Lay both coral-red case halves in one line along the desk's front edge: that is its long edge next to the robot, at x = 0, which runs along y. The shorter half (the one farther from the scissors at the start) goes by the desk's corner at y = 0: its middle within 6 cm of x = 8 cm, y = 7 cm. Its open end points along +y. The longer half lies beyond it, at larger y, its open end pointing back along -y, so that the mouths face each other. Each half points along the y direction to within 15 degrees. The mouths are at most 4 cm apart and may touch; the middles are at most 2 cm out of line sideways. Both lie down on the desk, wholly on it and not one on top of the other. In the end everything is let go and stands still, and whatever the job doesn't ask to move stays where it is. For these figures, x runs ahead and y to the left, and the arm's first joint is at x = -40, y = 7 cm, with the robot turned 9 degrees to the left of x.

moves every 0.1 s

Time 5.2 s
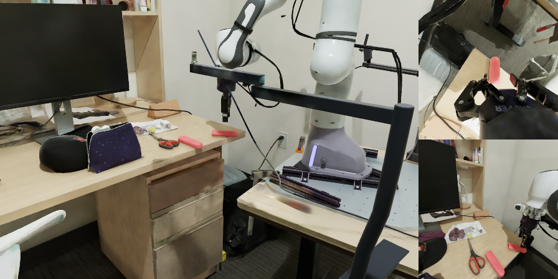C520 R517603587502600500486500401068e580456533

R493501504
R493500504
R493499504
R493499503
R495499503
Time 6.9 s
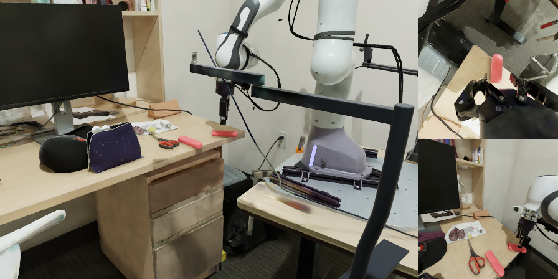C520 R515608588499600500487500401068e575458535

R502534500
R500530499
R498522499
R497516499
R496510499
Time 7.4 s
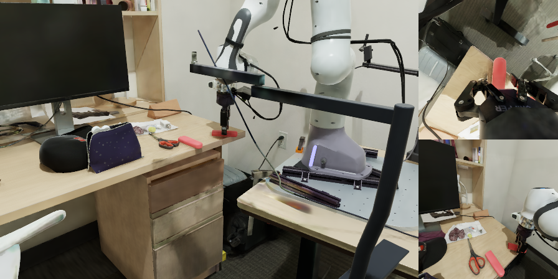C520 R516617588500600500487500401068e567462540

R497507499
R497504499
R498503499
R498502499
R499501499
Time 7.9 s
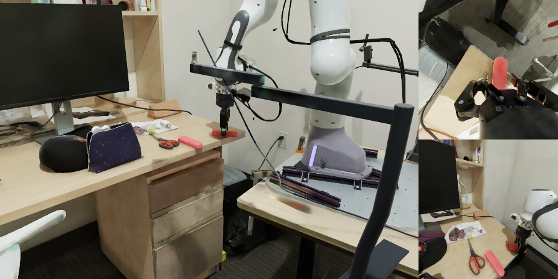C520 R515619588500600500487500401068e565463540

R499501499
R499501498
R499501499500499500460
R500500500500500500460
R501500501500500500460
R501500501500500500460
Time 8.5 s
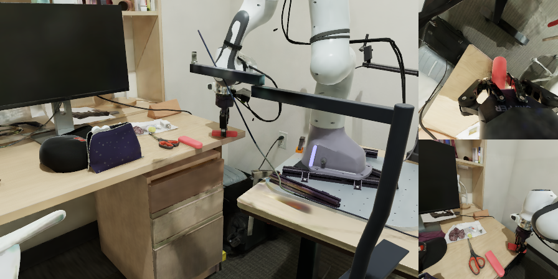C520 R515619588500600500487500401044e565463540

R501500501500500500460
R500500500500499500460
R500500500500499500460
R500500500500500500460
hold
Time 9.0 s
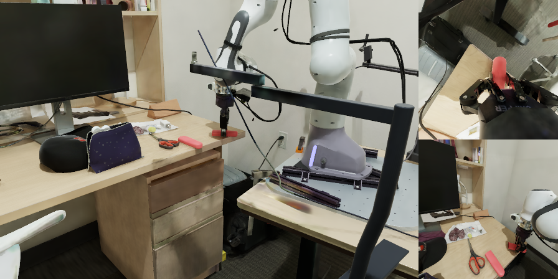C520 R515619588500600500487500401040e566462540

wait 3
R500493500
R500487500
R500475501500498500490
R501465501500496499490
R501461504500490499490
R502461507500486499490
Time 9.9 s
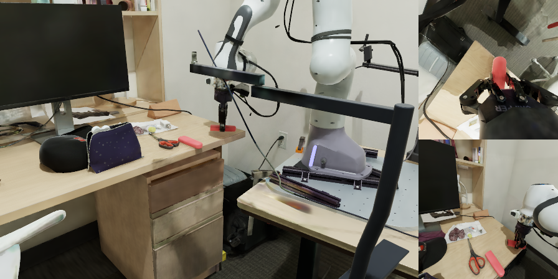C520 R513612590499600501493501400040e569461539

R504470505499488498490
R506481503499492498490
R507489500499496498490
R508494498499498497490
R508495498499498497490
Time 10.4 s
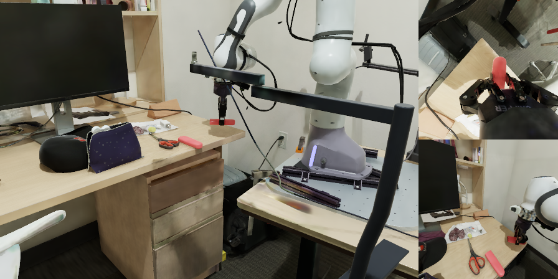C520 R512608591498600501500501400040e573459537

R508495498499499497490
R505494499
R503495499
R500496498
R499498498
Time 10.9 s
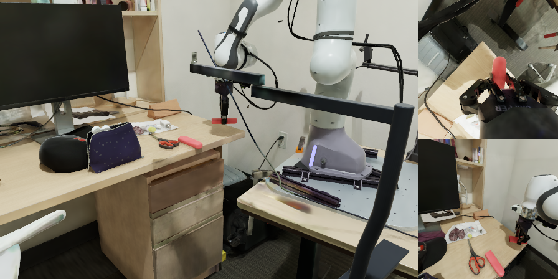C520 R514606592500600500502500400040e575458536

R499500498
R499501498
R499502498
R500502498
hold
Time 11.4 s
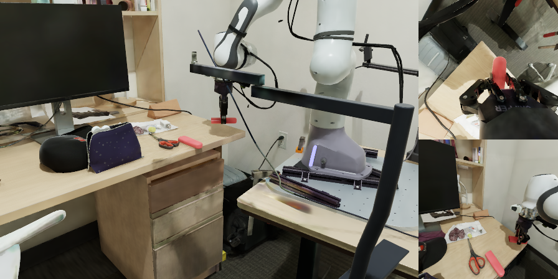C520 R514606591500600500501500400040e575458536

hold
R501502500
hold
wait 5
R497499506500492501490
R495498510500484501490
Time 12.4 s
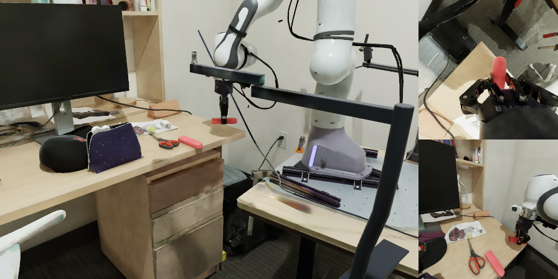C520 R514606591501600500504500400040e575458536

R493497515500477501490
R492497519500474501490
R492499522500472500490
R492501523499472500490
R493504522499472499490
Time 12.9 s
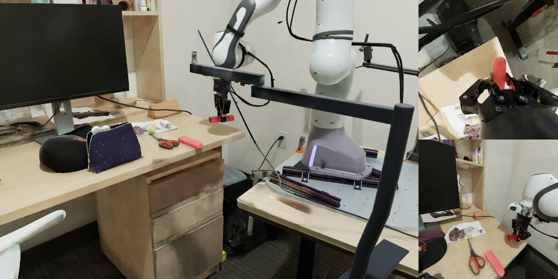C520 R512605596500600502534502406040e573459537

R492507521499472499490
R492510518498471499490
R492513515498471500490
R493518512498475500490
R493521510498479500490
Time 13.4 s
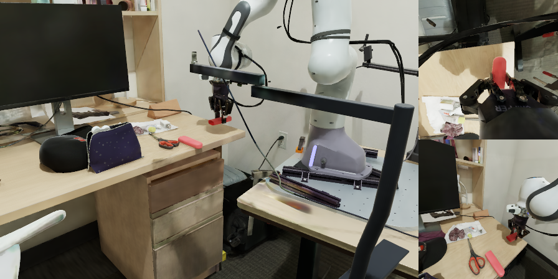C520 R511609600501600501560500420040e569461541

R492519509499485501490
R491518508499491502490
R492515507499495503490
R492513506499497503490
R492511506499498503490
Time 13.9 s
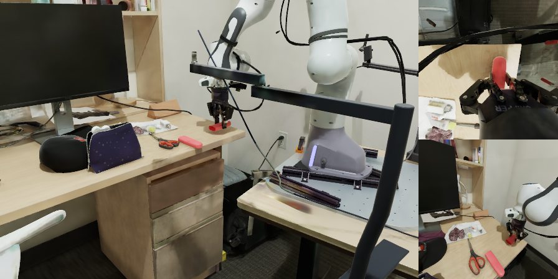C520 R511615601503600501569498428040e565464545

R492511506499498503490
R492511505499498503490
R492510505499499504490
R492508505499499504490
R492505505499499504490
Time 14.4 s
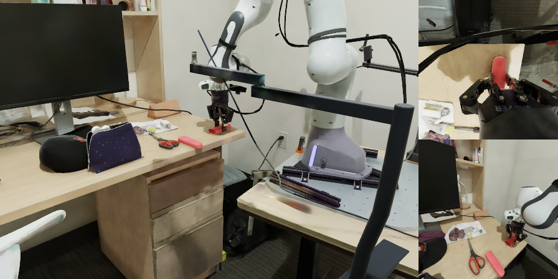C520 R511618601503600501570498428040e563466546

R492503505500499503490
R492502505500499503490
R492501505500499503490
R492501504499499503490
R493502504499499503490
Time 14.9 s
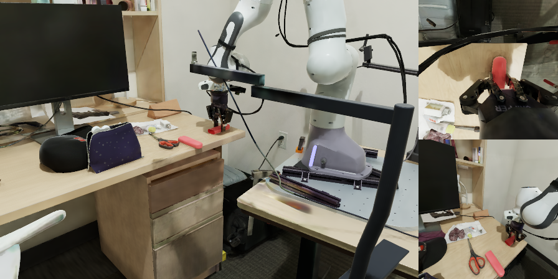C520 R510619601501600500570499429040e562466547

R496502503499499502528
R498501502500500501528
R500501501500500500528
R500500499500500500522
R500499499500500500513
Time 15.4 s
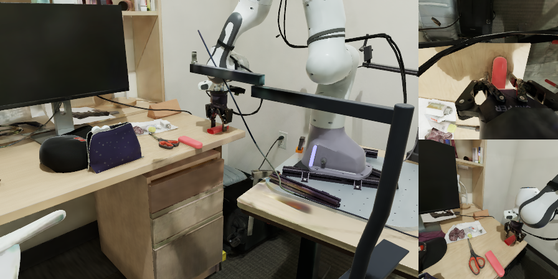C520 R509619602500600500570500429066e562467548

hold
hold
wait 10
R500486499
R500474499
R499465496500508500500
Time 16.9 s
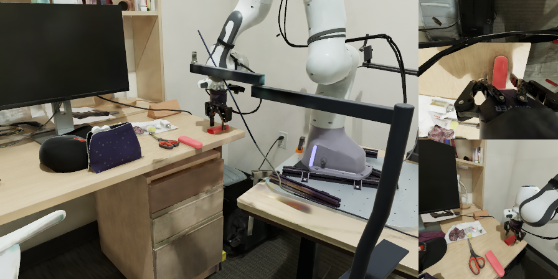C520 R508616603499600501570501429068e563466546

R500460492499516499500
R498463485499523498500
R496468479499527498500
R494476473499528497500
R493482470499528497500
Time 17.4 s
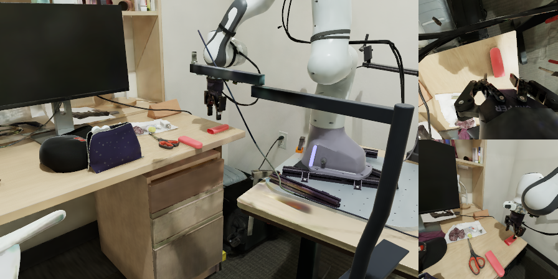C520 R504604599497600500547501412068e569461540

R493487469500529497500
R492490470500529496500
R492493470500529496500
R492495470500529496500
R491496471500529497500
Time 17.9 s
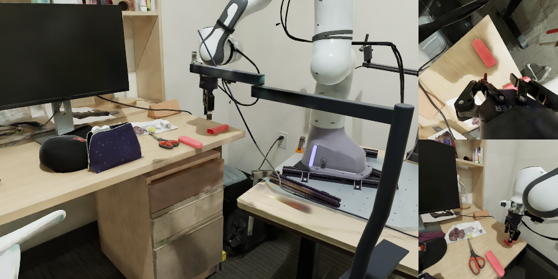C520 R498602590497600500516500401068e570460536

R491497470500529497500
R491498470500529497500
R490499470500529496500
R490500470500529496500
R490500470500529496500
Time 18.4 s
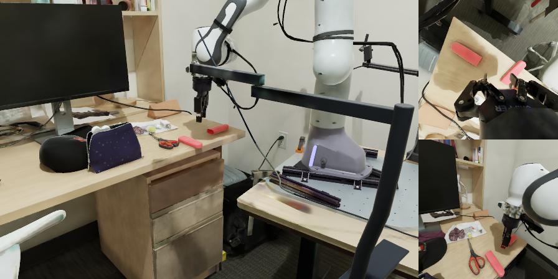C520 R490601578497600499476498403068e569460533

R489501471501529496500
R488502472501529496500
R489502475501528496500
R489503478501525497500
R491503483501521497500
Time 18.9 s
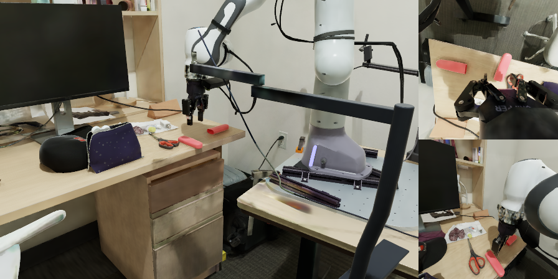C520 R485601568498600499445498416068e568460531

R494503490501514497500
R495504493501512497500
R495504494501511497500
R494505493501511497500
R494505492501510497500
